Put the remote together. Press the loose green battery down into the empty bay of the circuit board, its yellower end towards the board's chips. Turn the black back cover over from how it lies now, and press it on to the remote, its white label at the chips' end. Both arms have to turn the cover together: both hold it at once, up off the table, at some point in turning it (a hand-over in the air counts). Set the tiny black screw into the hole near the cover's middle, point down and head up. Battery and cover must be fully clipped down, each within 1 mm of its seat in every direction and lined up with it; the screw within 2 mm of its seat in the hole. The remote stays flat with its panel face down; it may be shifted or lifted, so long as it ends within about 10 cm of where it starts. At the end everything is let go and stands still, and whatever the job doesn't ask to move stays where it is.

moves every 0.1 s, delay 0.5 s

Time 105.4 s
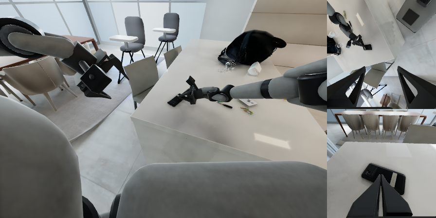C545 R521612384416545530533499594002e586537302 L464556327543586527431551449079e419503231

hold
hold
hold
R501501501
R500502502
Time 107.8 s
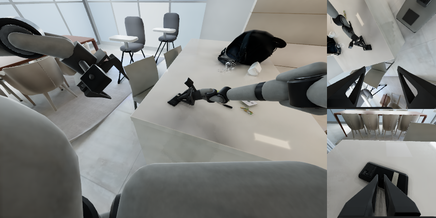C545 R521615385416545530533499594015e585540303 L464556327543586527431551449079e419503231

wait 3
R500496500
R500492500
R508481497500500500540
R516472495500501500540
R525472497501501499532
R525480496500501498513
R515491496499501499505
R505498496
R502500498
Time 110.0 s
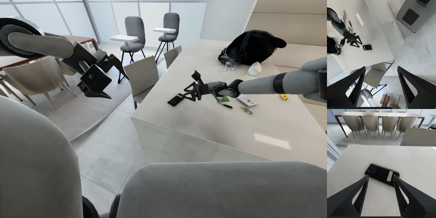C545 R527604383416545530533499594060e590531298 L464556327543586527431551449079e419503231

hold
hold
hold
hold
hold
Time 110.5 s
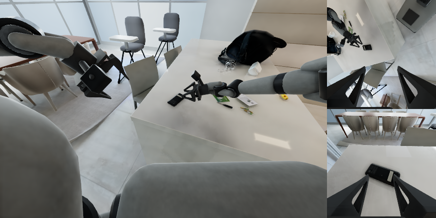C545 R527604383416545530533499594060e590531298 L464556327543586527431551449079e419503231

hold
hold
hold
hold
hold
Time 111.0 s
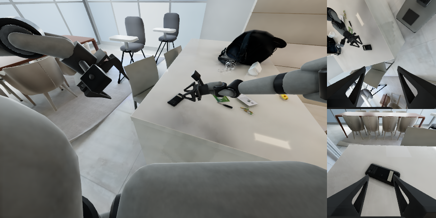C545 R527604383416545530533499594060e590531298 L464556327543586527431551449079e419503231

done
